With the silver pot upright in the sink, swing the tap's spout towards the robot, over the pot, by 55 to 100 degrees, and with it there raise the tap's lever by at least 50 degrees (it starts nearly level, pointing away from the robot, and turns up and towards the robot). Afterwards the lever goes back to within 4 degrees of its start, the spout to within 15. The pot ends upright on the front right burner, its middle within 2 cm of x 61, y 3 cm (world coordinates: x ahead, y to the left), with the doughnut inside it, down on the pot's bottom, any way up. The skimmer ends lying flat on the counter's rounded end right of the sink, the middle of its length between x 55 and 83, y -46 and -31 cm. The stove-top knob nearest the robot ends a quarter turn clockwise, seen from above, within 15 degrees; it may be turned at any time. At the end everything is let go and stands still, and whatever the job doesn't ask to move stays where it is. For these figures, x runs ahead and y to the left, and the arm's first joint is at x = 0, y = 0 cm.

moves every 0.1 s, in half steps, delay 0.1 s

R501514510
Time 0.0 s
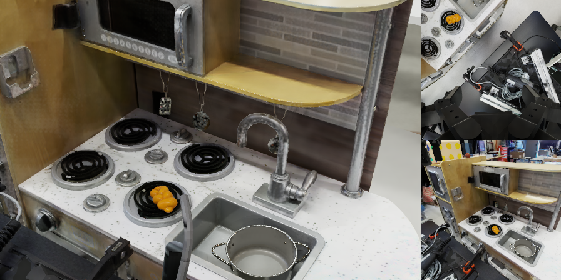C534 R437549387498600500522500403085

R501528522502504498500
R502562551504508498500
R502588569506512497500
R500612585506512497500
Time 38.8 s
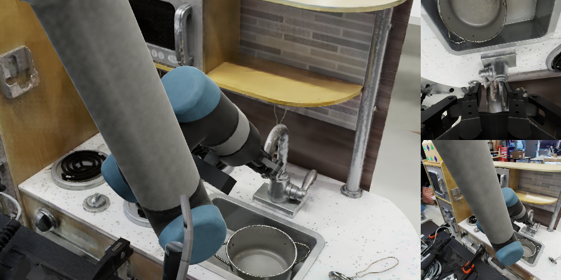C534 R521637434545577545429501570032

R462508536502504500500
R459508542504510498500
R461510542504516496500
R471510545505518494500
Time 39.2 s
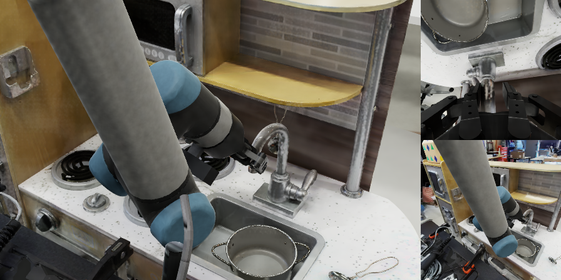C534 R515637441548576544432500574032

R475508545505518494500
R484508549507518493500
R487508547505518493500
R493508540505514493500
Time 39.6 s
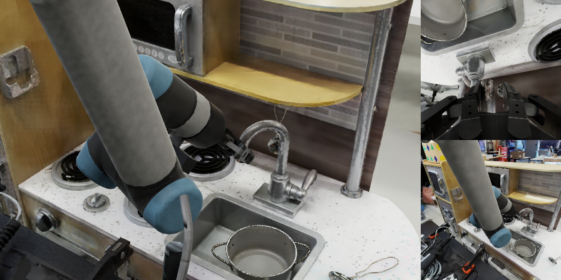C534 R511638449556572541441500581032

R496506536505512493500
R502506532507510491500
R504506533507512491500
R507508529505512491500
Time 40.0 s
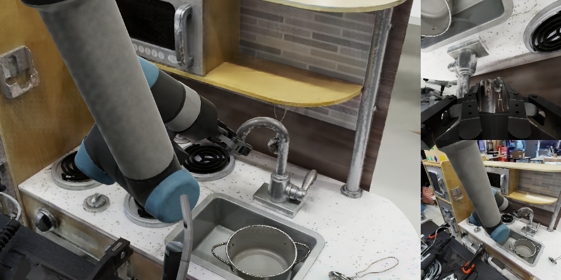C534 R512638455563567539447500585032

R507508529505512491500
R505508525505510493500
R505506523505508493500
R503506512
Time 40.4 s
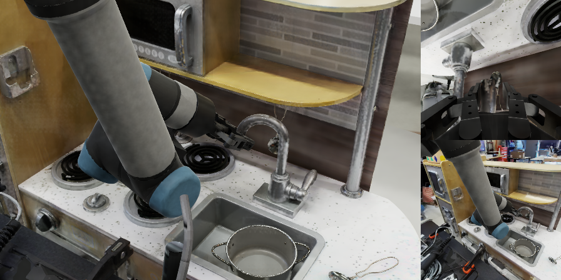C534 R513638460569562537453500588032

R499506506
R496508500
R498508500
R498508500
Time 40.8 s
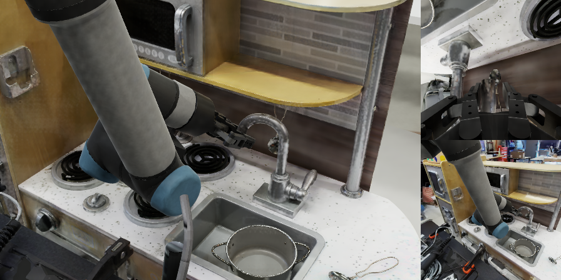C534 R514638460570561537454500589032

R498506502
R498504500
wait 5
R491492493
R481484488
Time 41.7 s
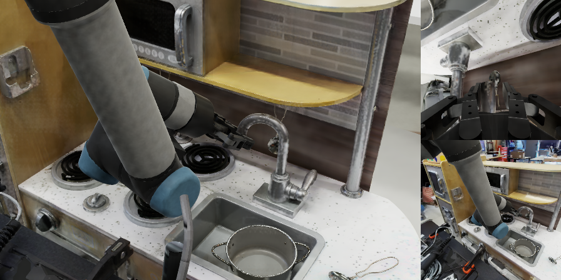C534 R513639460570562536454500589032

R465470476498498502531
R457460471498494504531
R446470466488476515530
R444484465479460524517
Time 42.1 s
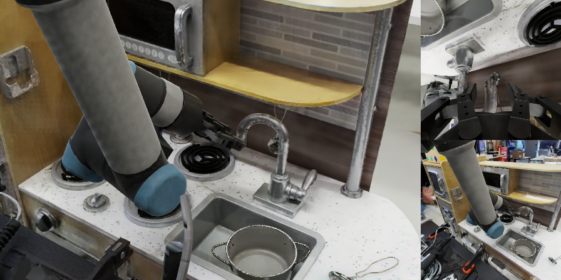C534 R505634455566565538450501586057

R442498465472448531505
R444500465470446531500
R445506470469442527500
R445510474465436522500
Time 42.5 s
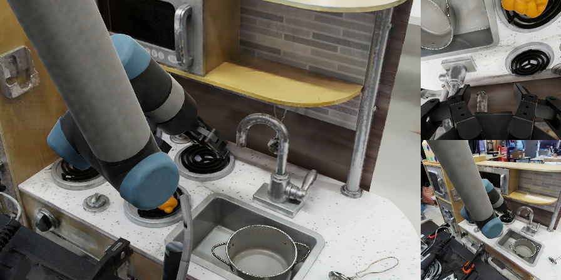C534 R494636449537583541423503564062

R448516482462428516500
R451520488461424510500
R454522495461422504500
R454524497462420502500
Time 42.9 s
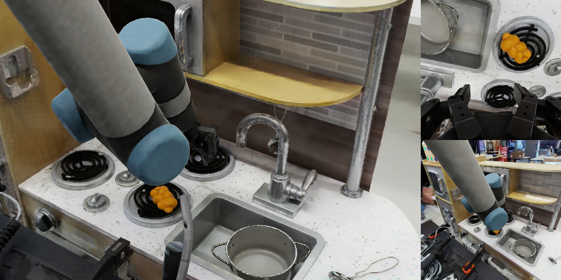C534 R486640446515594532404506528062

R456524497462420502500
R458524497462420502500
R464520498466434502500
R468520498472442501500
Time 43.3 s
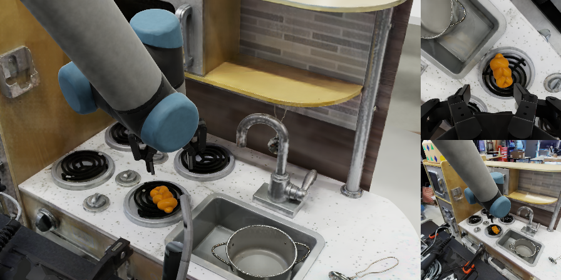C534 R477646445501600509404504472062

R478512499482462500500
R486510500488474501500
R494502501494490501500
hold
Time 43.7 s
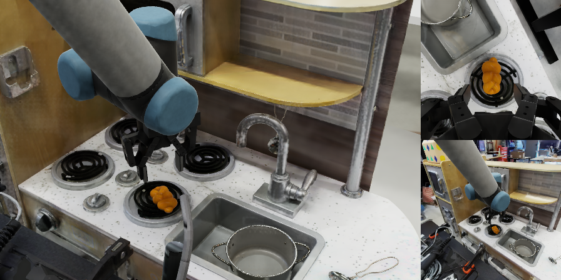C534 R474648445500600500411500455062

hold
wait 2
R500514500
R500528500
R502550498500504498500
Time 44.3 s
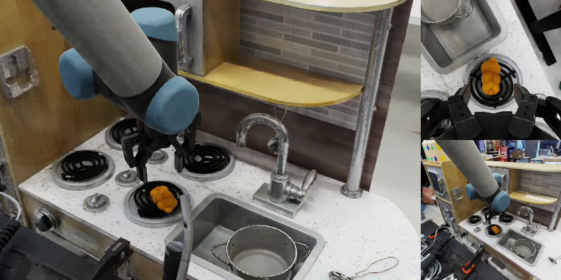C534 R474650444500600500411500454062

R502562498
R502562498500504500487
R500552498500502500487
R502534500500502500488
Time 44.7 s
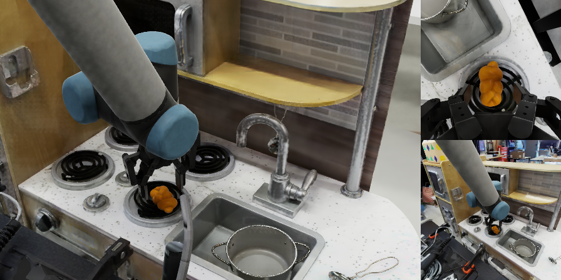C534 R474660444500600500410500456049

R502526500
R502514500
R500508498
R500500500500500500460
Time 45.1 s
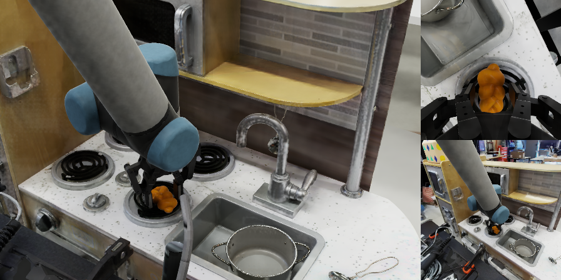C534 R474663444500600500410500456049

R500498500500500500460
R500498500500500500460
R500496498500500500464
R502494498500500500464
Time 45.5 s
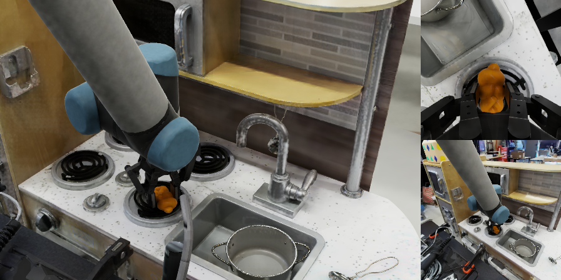C534 R474663444500600500410500456036

R502492498500500500464
R502492500
R502494500
R502494500
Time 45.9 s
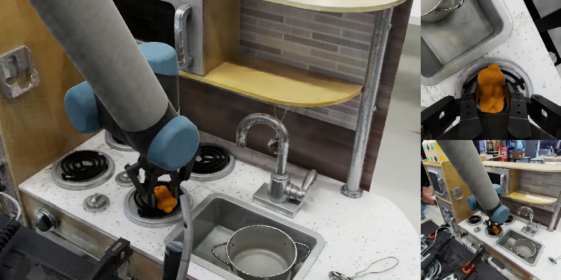C534 R474663444500600499410500456036

R502494500
R502494500
hold
hold
R500482500
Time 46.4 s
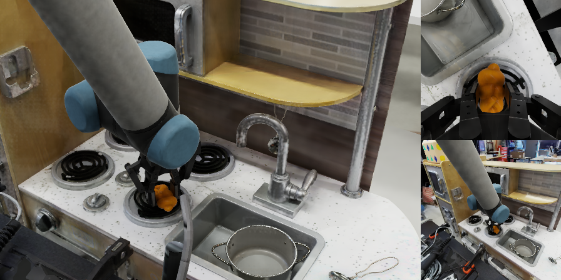C534 R474662444500600500410500456036

R500466500
R517444490500514500490
R532436482500528500490
R562460465500552500490
